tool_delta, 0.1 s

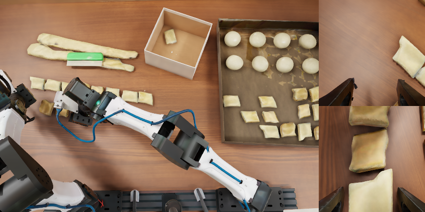R -296 903 256, -62 78 10, 16 0 99, 57. L -469 838 290, -37 78 50, 80 0 60, 45. Camera 919, -1 96 29, 100 1 0

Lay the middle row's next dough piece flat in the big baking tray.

R498500501501500499501 L500500500500500500501
